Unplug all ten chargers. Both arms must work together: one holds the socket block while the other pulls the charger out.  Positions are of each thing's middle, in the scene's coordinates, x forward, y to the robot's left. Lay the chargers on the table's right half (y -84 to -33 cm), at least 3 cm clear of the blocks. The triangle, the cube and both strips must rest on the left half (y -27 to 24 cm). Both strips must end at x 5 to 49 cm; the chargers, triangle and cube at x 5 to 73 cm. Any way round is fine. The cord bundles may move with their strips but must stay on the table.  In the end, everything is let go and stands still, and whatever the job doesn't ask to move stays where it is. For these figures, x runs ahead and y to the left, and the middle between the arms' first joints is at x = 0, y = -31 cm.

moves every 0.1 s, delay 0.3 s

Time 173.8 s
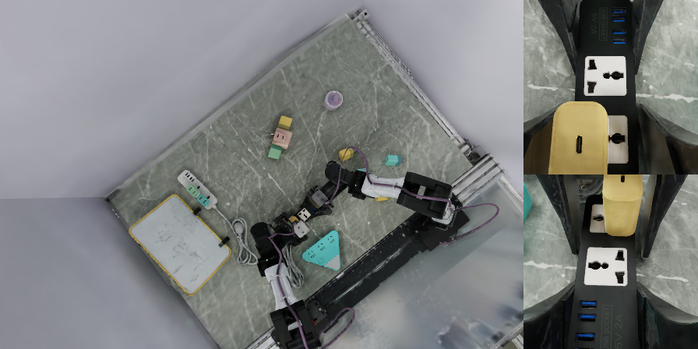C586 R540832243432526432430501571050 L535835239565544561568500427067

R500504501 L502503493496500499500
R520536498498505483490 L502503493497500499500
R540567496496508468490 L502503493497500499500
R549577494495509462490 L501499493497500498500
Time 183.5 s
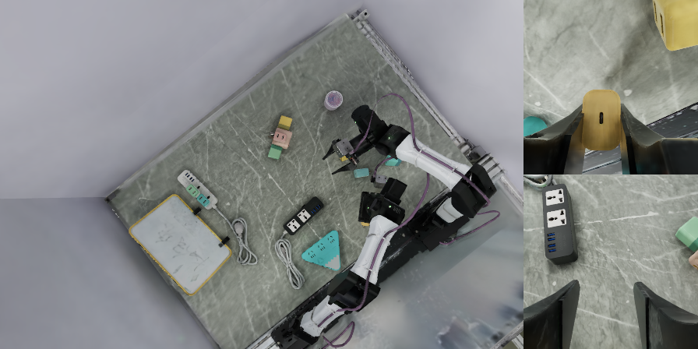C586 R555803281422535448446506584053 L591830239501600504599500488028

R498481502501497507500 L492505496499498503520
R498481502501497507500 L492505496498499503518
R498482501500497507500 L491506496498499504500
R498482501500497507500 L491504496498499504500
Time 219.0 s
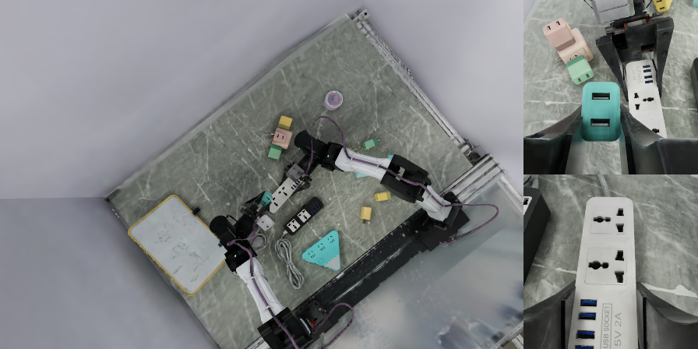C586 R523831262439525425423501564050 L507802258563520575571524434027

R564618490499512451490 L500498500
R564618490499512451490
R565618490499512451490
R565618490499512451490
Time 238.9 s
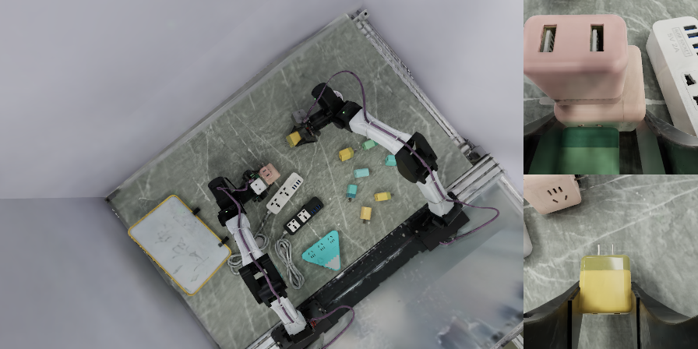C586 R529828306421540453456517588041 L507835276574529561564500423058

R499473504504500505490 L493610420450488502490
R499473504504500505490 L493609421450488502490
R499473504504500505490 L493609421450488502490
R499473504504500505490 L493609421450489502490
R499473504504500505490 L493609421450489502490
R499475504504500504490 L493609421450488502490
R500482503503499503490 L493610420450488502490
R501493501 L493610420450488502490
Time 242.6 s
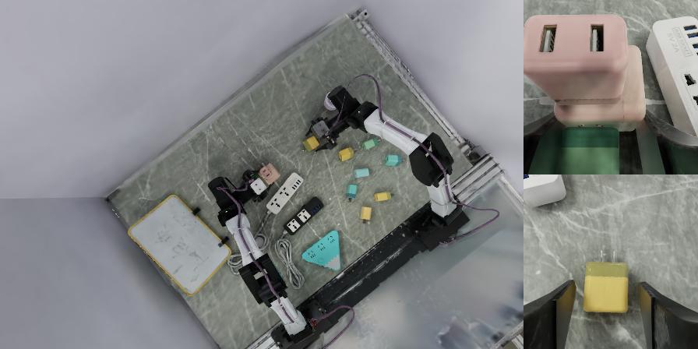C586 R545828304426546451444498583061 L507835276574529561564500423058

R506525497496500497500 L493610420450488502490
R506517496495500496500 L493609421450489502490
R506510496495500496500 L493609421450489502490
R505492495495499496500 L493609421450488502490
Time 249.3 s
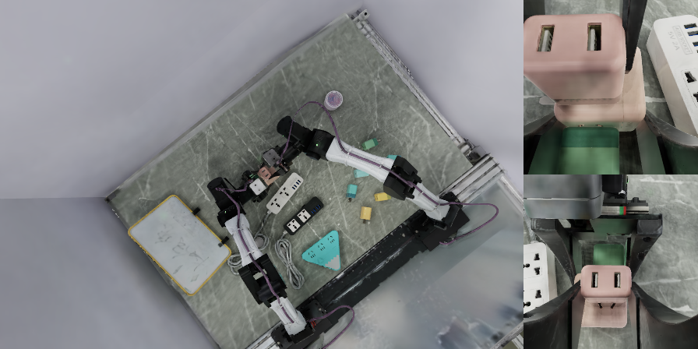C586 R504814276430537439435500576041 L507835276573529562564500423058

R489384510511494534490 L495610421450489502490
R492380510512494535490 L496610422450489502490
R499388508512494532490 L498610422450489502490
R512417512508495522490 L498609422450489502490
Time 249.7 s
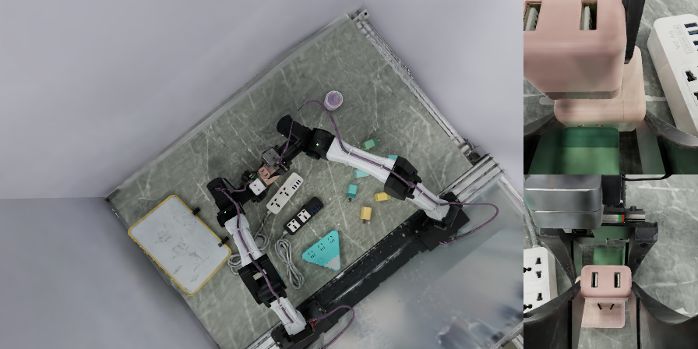C586 R504811276429536439434500575041 L506835275573529562564500424058

R522444516505496515490 L497609423450489502490
R521463514503497510490 L497609423450489502490
R517471510503498508490 L497609423450489502490
R511472503503498507490 L497609423450489502490
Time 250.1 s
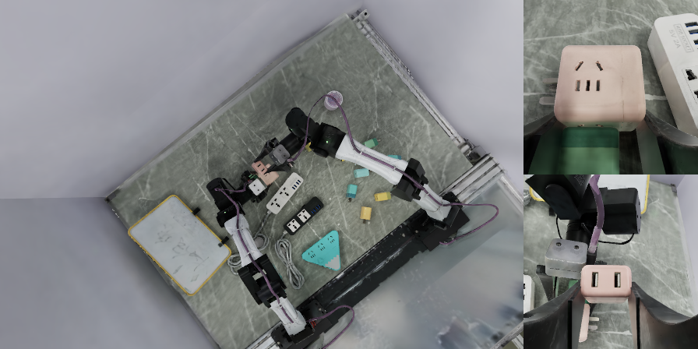C586 R500786279424521439435475572041 L506835275573529562565500424058

R508472498503497507490 L497609423450489502490
R508471498503497507490 L497609423450489502490
R508471497503497507490 L497609423450489502490
R507471496503497507490 L497609423450489502490
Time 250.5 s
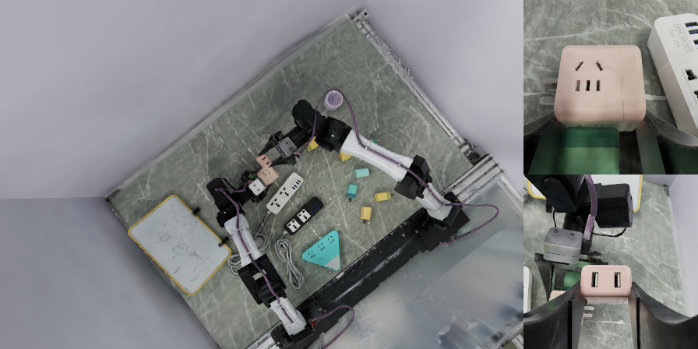C586 R503785283423520439436474572041 L506835275573529562565500424058

R507471496503497507490 L497609423450489502490
R507471497503497507490 L497609423450489502490
R507471497503497507490 L497609423450489502490
R507471497503497507490 L497609423450489502490
R507471497502497506490 L497609423450489502490
R507471497502497506490 L497609423450489502490
R506473497502498506490 L498609423450489502490
R506475498502498506490 L497609423450489502490
R505476498502498505490 L497609423450489502490
R506479498502498504490 L497609423450489502490
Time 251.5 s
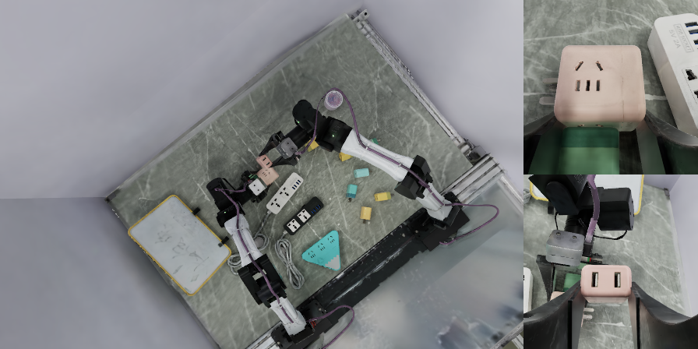C586 R504784282424519438435473571041 L506835275573529562565500424058

R505481499502499504490 L497609423450489502490
R505481499502499504490 L497609423450489502490
R505481499501499503490 L497609423450489502490
R505481499501499503490 L497609423450489502490
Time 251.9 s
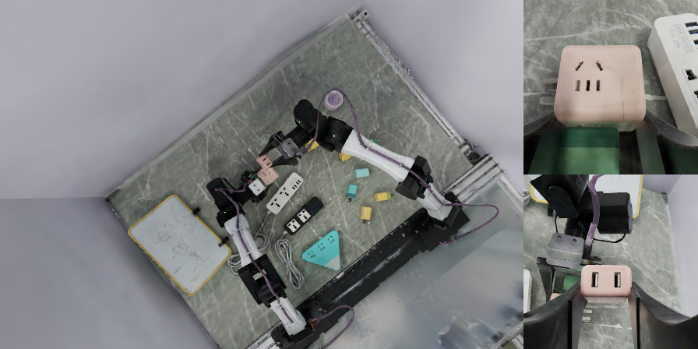C586 R504782282424519438435471571041 L506835275573529562565500424058

R505481499501499503490 L497609423450489502490
R505481499501499503490 L497609423450489502490
R505481499501499504490 L497609423450489502490
R505482499501499503490 L497609423450489502490
R505484499501499503490 L497609423450489502490
R503490500 L497609423450489502490
R502495501 L497609423450489502490
R502497502 L497609423450489502490
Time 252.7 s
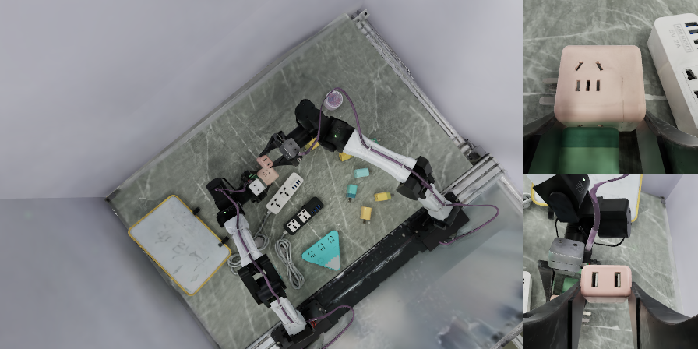C586 R504779282424518438436469570041 L506835275573529562565500424058

R502497502 L497609423450489502490
R510502506502502496490 L497609423450489502490
R517506509504504492490 L498609423450489502490
R536518519508508481490 L497609423450489502490
R552526529512512472490 L497609423450489502490
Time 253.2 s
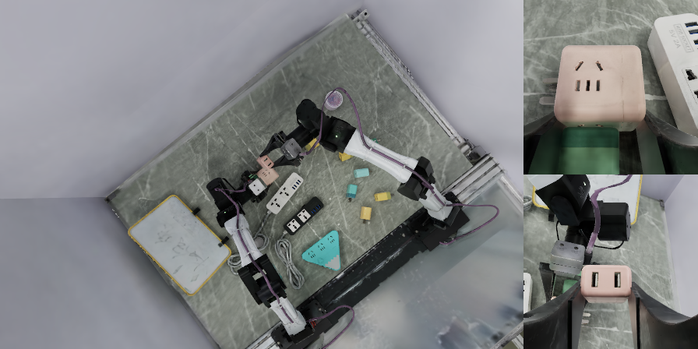C586 R504778281424517437435469570041 L506835275573529562565500424058

R568535537515516463490 L497609423450489502490
R580545539517517456490 L497609423450489502490
R587554538517518451490 L497609423450489502490
R590558536517517449490 L497609423450489502490
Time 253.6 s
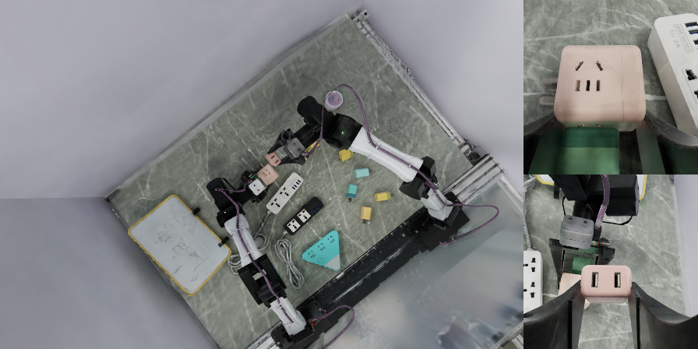C586 R512782286424532443435473571041 L506835275573529562565500424058

R592558536517517448490 L497609423450489502490
R594554537518517449490 L497609423450489502490
R595551538518517449490 L497609423450489502490
R596551539518518449490 L497609423450489502490
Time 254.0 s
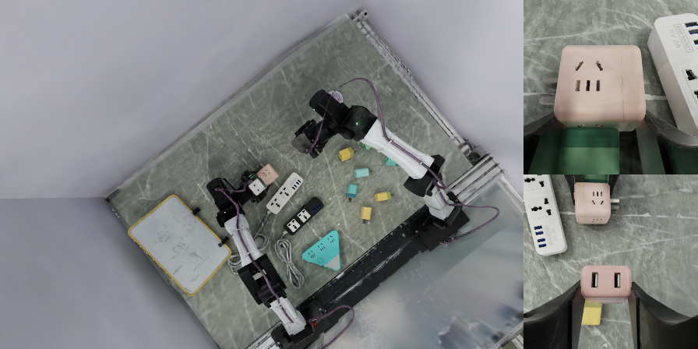C586 R532794297436568463440487579041 L506835275573529562565500424058

R586549536516516454490 L497609423450489502490
R578549532514515458490 L497609423450489502490
R559548522510511469490 L497609423450489502490
R542549515507508477490 L497609423450489502490
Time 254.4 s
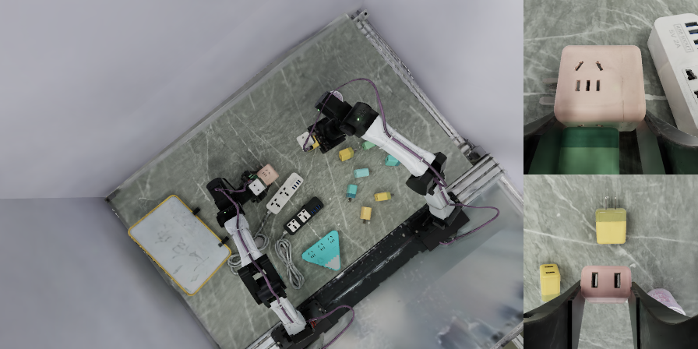C586 R555808307468593484449497586041 L506835275573529562565500424058

R526550509504506485490 L497609423450489502490
R514546509504504492490 L497609423450489502490
R509540508503504495490 L497609423450489502490
R508535506502503495490 L497609423450489502490
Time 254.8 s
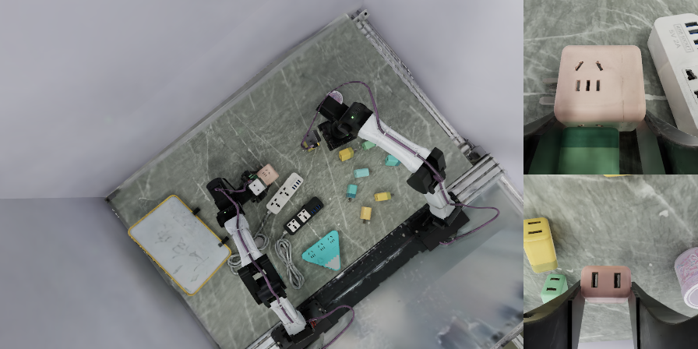C586 R570821312493600494456502590041 L506835275573529562565500424058

R508524506502503495490 L497609423450489502490
R509519505501503495490 L497609423450489502490
R512518502500503493521 L497609423450489502490
R513518500499503493521 L497609423450489502490
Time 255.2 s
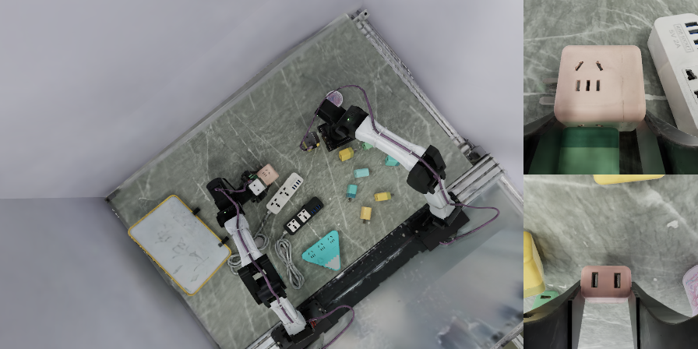C586 R570828313494600497456500590041 L506835275573529562565500424058

R514518500499503492518 L497609423450489502490
R514517499499503492500 L497609423450489502490
R515517499498503492500 L497609423450489502490
R515517499498503492500 L497609423450489502490
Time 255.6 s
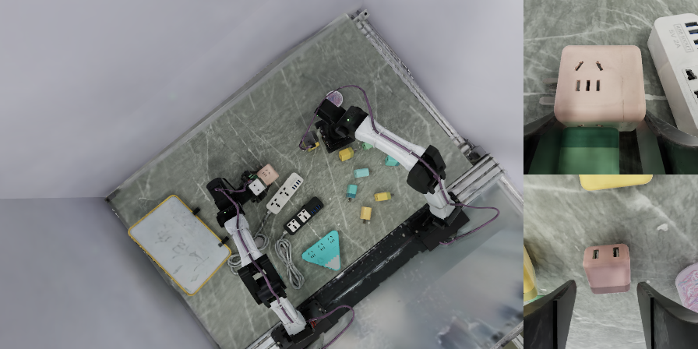C586 R569829314492600498456498590060 L506835275573529562565500424058

R515517499498503492500 L497609423450489502490
R515517499498503492500 L497609423450489502490
R515517499498503492500 L497609423450489502490
R515510499498503492500 L497609423450489502490
R514502498498503492500 L497609423450489502490
R509482497498502495500 L497609423450489502490
R505462496497501497500 L497609423450489502490
R490454490493499506520 L497609423450489502490
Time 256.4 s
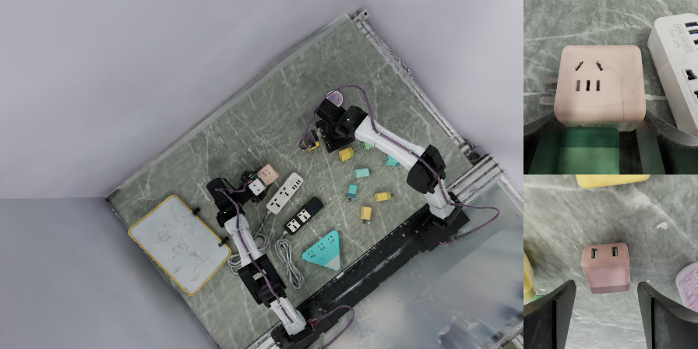C586 R569829315493600499457498590061 L506835275573529562565500424058

R480456481488497512520 L497609423450489502490
R464471466479493521514 L497609423450489502490
R450479457474490529500 L497609423450489502490
R437486452470488536500 L497609423450489502490
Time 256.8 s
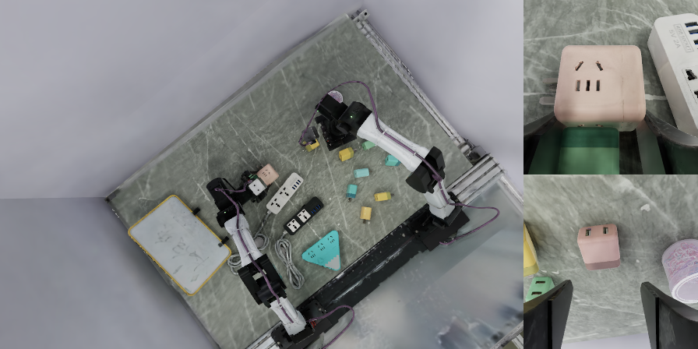C586 R567819316490600500458496591073 L506835275573529562565500424058

R429487450469486540500 L497609423450489502490
R421484451470486544500 L497609423450489502490
R417484452470485547500 L497609423450489502490
R418486451470486546500 L497609423450489502490
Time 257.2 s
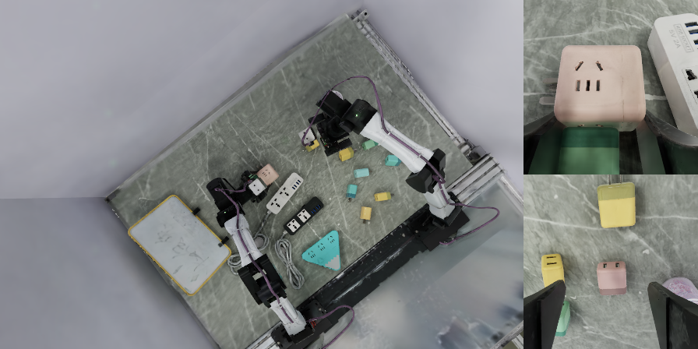C586 R556812307467592479454504589080 L506835275573529562565500424058

R417485449471486545500 L497609423450489502490
R422489450476488538500 L497609423450489502490
R428490452482489531500 L497609423450489502490
R444493461488492522500 L497609423450489502490
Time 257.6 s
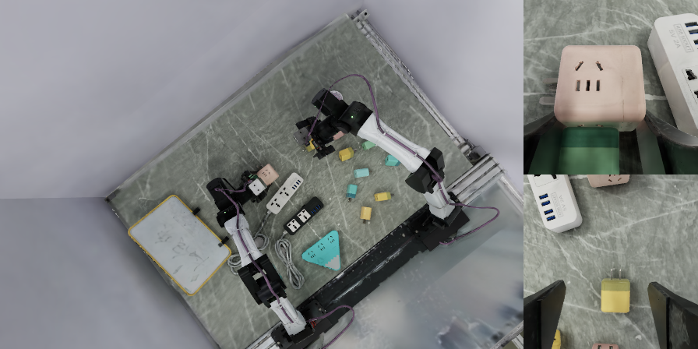C586 R536809297438564455445505583080 L506835275573529562565500424058

R458495470492494514500 L497609423450489502490
R475496481495496509500 L497609423450489502490
R486498489496497506500 L497609423450489502490
R492499492497497504500 L497609423450489502490
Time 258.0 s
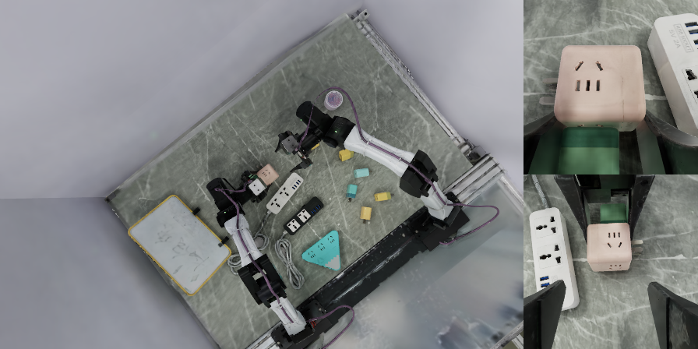C586 R518809284428539442438503579080 L506835275573529562565500424058

R495501492497496503500 L497609423450489502490
R497503491497496502500 L497609423450489502490
R498503491497496502500 L497609423450489502490
R498503491497496502500 L497609423450489502490
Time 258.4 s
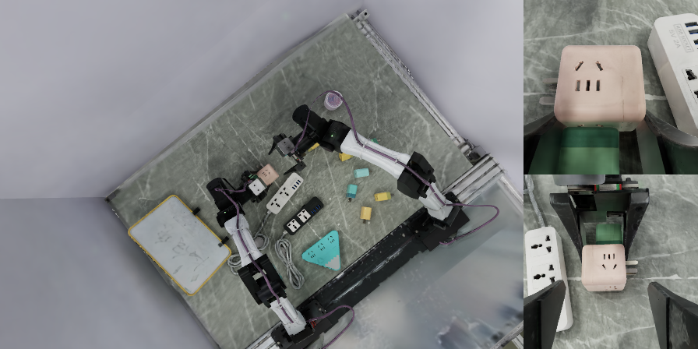C586 R514807283427535442438501579080 L506835275573529562565500424058

R498503491497496501500 L497609423450489502490
R498503491497496501500 L497609423450489502490
R498504491497496501500 L497609423450489502490
R498504491497496501500 L497609423450489502490
R498504491497496501500 L497609423450489502490
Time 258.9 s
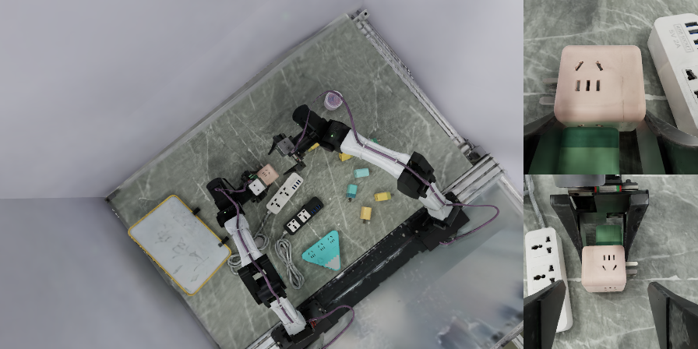C586 R513807283426535442438501579080 L506835275573529562565500424058

R498504491497496501500 L497609423450489502490
R498504491497496501500 L497609423450489502490
R498503492498497501500 L497609423450489502490
R498500494499497502500 L497609423450489502490
R497496495 L497609423450489502490
R497496497 L497609423450489502490
R497496498 L497609423450489502490
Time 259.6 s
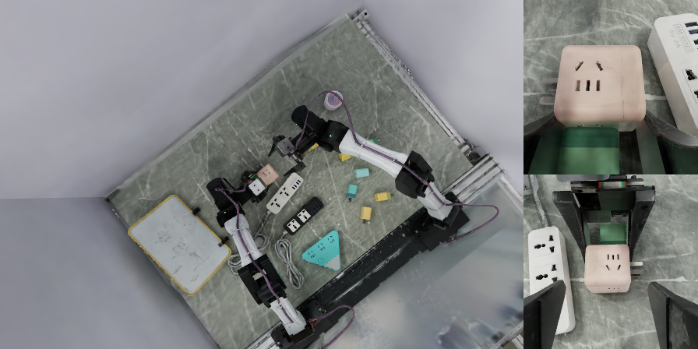C586 R514809282428534440437503577080 L506835275573529562565500424058

R497497498 L497609423450489502490
R497496498 L497609423450489502490
R497496498 L497609423450489502490
R497496498 L497609423450489502490
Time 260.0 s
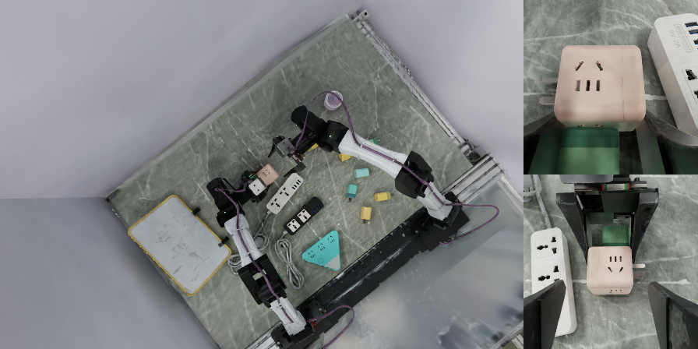C586 R514809281428533439436503577080 L506835275573529562565500424058

R497496498 L497609423450489502490
R497496498 L497609423450489502490
R495501496 L497609423450489502490
R492506494 L497609423450489502490
R487519490 L497609423450489502490
R483532487500499500500 L497609423450489502490
R483541487 L497609423450489502490
R484546488 L497609423450489502490
R488536494 L498580442463492501490
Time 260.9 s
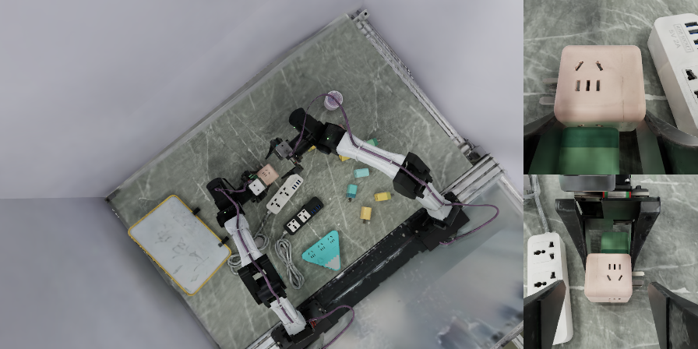C586 R511810279428532438434501576080 L506835275573529562565500424058

R492526499 L499552462475495501490
R495514504502503500465 L499525480487497500490
R497508506502503500465 L500498499499500500490
R498507506502503499476
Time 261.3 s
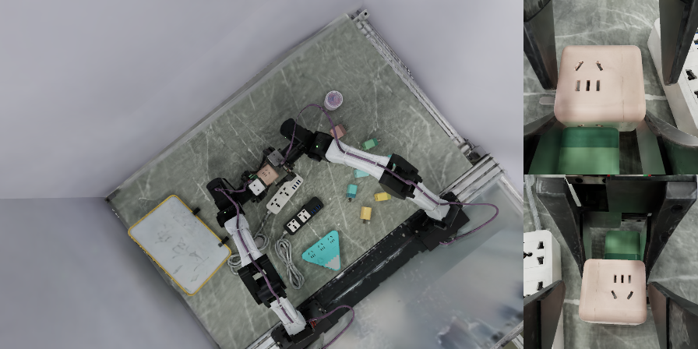C586 R507822274431531435432503573080 L506835275573529562565500424058

R501507503500502497488 L499501498497499500490
R501507503500502497488 L496502497497498500514
R501507503500502497488 L495502497497498500514
R501506503500502497490 L495502497497498500513
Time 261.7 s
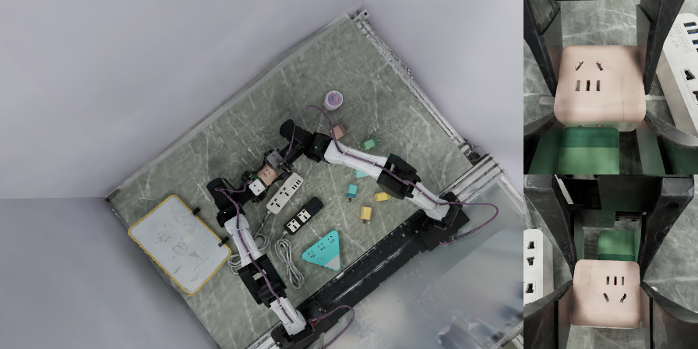C586 R505823274430531436433500574059 L506835275573528562564500423058

R501507503500502497490 L498503494496499499500
R501506503500502497490 L499503493495499498500
R501506502500502497490 L500503493495499498500
R501507503500502497490 L500503492495499498500
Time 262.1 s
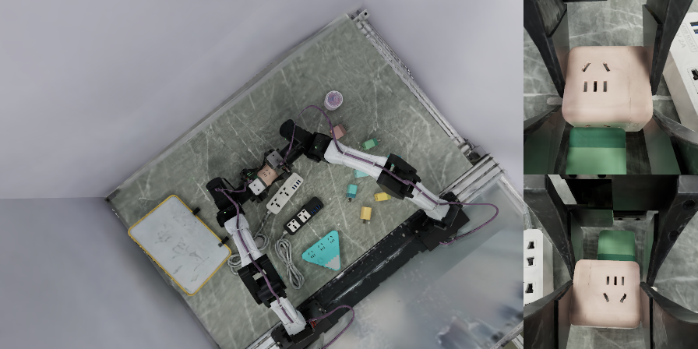C586 R505823274430531436433500574059 L505834276572529563565502424071

R521554499497506481490 L500503492495499498500
R540601495493509465490 L500503492495499498500
R548616493492510460490 L497503490495499498500
R557628490491511455490 L494502489495499497500
R567641487491512449490 L487500484495499497500
R575653485491513443490 L482499480496499497500
R575653485491513443490 L476498476496499496500
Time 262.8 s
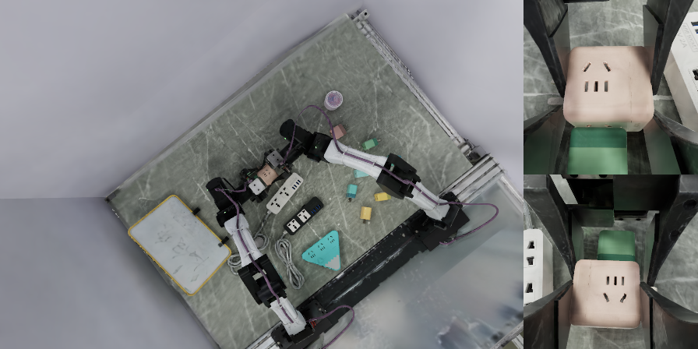C586 R505823274430530435432500574059 L505834276572529563565503424071

R575649485492513444490 L471498474497499496500
R575647486492512445490 L474498476498499496500
R575647485492512445490 L478496479499499497500
R575647485492512444490 L489497481498500495460
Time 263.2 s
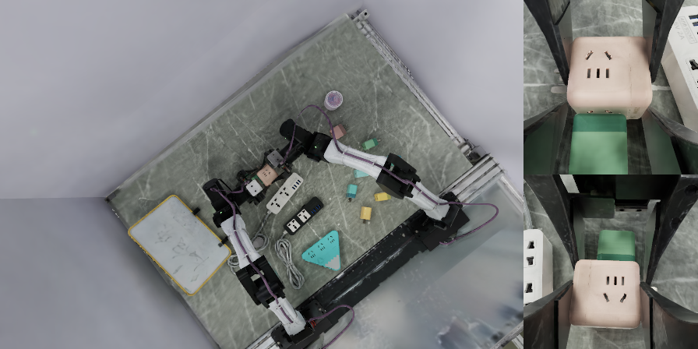C586 R505823274430529435432500574059 L503834275572530562565501424071

R575647485492512444490 L503499484496501494460
R575647485492512444490 L507500488497502493467
R576647485492512444490 L502498495501501498486
R576647485492512444490 L501497495501501498486
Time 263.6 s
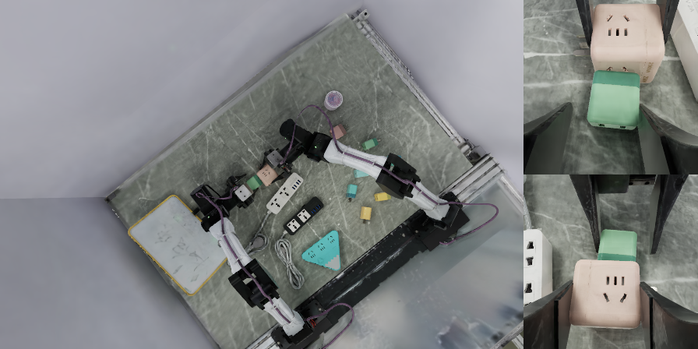C586 R505823274430529435432500574059 L494833270570531564567501426052

R576647485492512444490 L502497495500501497486
R576647485492512444490 L501497495
R576647485492512444490 L502497495
R576647485492512444490 L501497495
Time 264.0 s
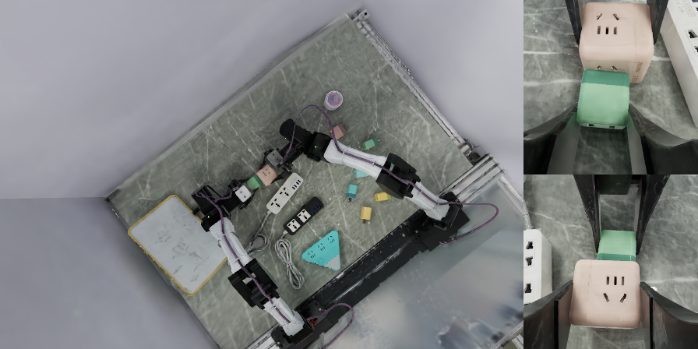C586 R505823274430529435433500574059 L495834269571531563567499425042

R576647485492512444490 L502497495500501497490
R578648490491513444490 L489505491497496499490
R580649495491515443490 L477513488494492501490
R582650499491516443490 L472514484493491502490
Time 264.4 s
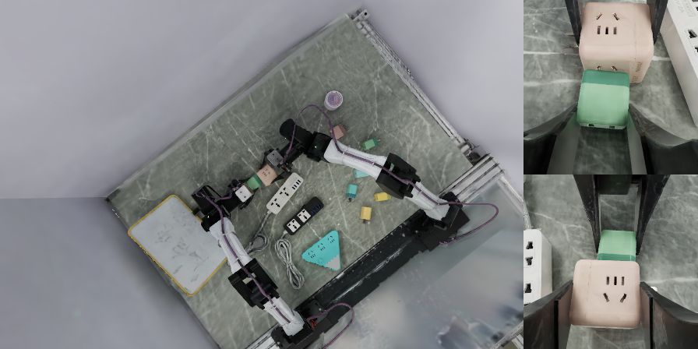C586 R505824274430529435433500574059 L495834269571531563566499425042

R584651501491516442490 L466515481492490504490
R585652502491517442490 L460514477492489505490
R587653505491518441490 L454513473491488506490
R587652504491518441490 L449511470490487507490
R587652504491517441490 L443508466489485508490
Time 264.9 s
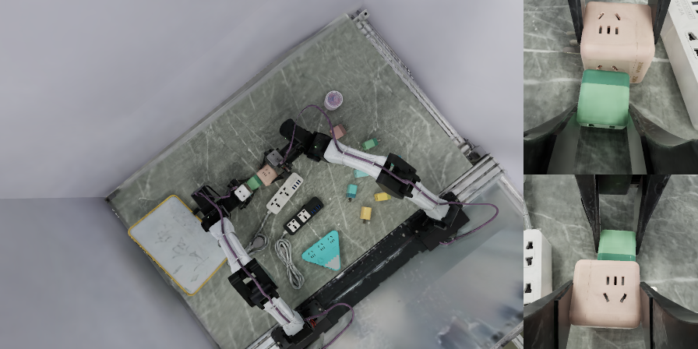C586 R505824274430529435433500574059 L495834269571530563567496426042

R587653504491517441490 L444497467489486508490
R587652503490517441490 L456484475492489509490
R587652503490517441490 L481472482491494506490
R587652503490517441490 L501459486493499501490
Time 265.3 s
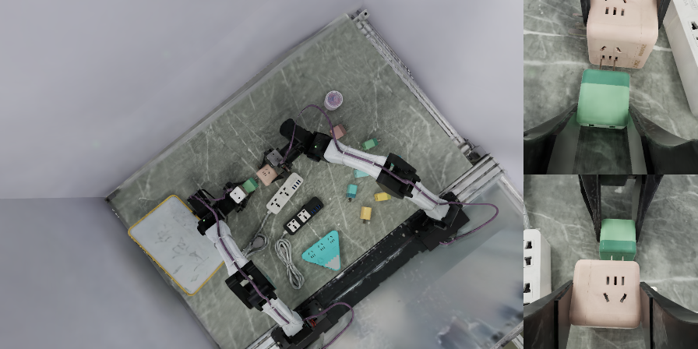C586 R505824275429529436433500574059 L488834266567533567572494431042

R587652503490517441490 L508459490495500499490
R587652503490517441490 L509463492497501498490
R587652503490517441490 L511472491498501497490
R587652503490517441490 L512479491498501496490
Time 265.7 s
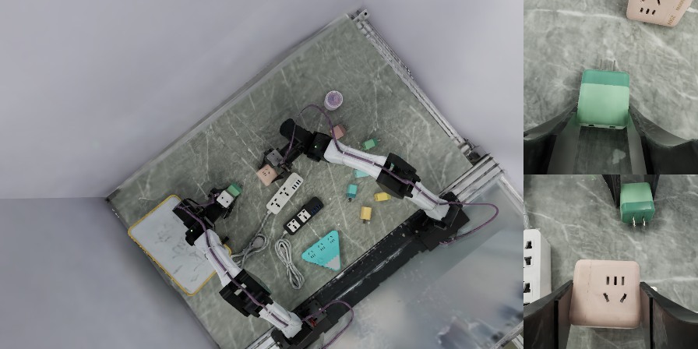C586 R505824275429529436433500574059 L476833262557543570578497438042

R587652503490517441490 L511481491498501496490
R587652503490517441490 L511481491498501496490
R587652503490517441490 L511481491498501496490
R587652503490517441490 L511480492498501496490
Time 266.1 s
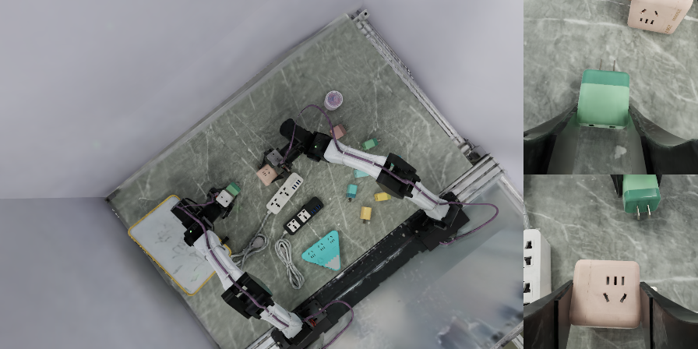C586 R505824275429529436433500574059 L476829262556544570578498438042

R587652503490517441490 L511480492498501496490
R587652503490517441490 L511480492499501496490
R587652503490517441490 L511480492499501496490
R587652503490517441490 L511480492499502496490
R587652503490517441490 L511480492499502496490
R587652503490517441490 L511480492499501496490
R587652503490517441490 L510480493499501496490
R587652503490517441490 L510481493499501496490
R587652503490517441490 L511481493499501496490
R587652503490517441490 L510481493499501496490
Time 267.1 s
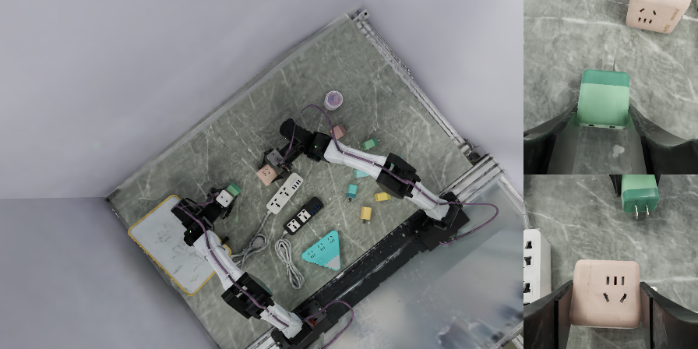C586 R505824275429529436433500574059 L476829261557544570578497438042

R587652503490517441490 L510481493499501496490
R587652503490517441490 L511481493499501496490
R587652503490517441490 L510481493499501496490
R587652503490517441490 L510481493499501496490
R587652503490517441490 L510481493499501496490
R587652503490517441490 L510481493499501496490
R587652503490517441490 L511481493499501496490
R587652503490517441490 L510481493500501497490
R587652503490517441490 L509483495500501497490
R587652503490517441490 L508489495499501497490
R587652503490517441490 L509494494498501496490
R587652503490517441490 L509496494498501495490
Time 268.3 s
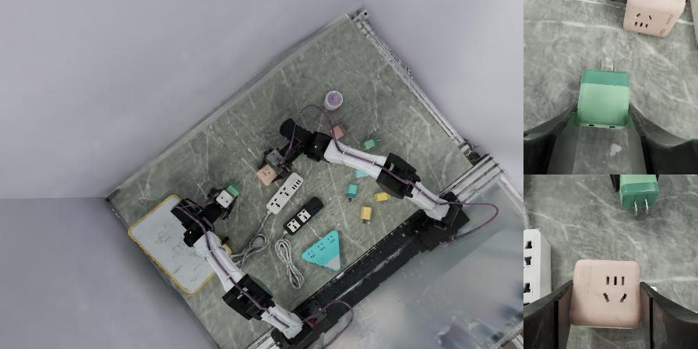C586 R505824275429529436433500574059 L476826261557544570578498438042

R587652503490517441490 L509496495499501496490
R587652503490517441490 L508496495499501496490
R587652503490517441490 L508495496499501496490
R565613502493513456490 L508495495499501496490
